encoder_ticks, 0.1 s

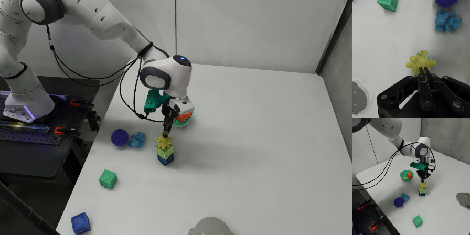R joints 4 41 -11 -98 -8 129 0, 623 -108 176, -17 -21 -96, -3 98 -21, 7. Camera 747 -775 1041, -8 66 -75, 99 11 0
2090,2510,1926,933,1959,3512,2050,7

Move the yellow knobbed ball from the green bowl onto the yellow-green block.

2094,2510,1924,932,1962,3511,2052,0
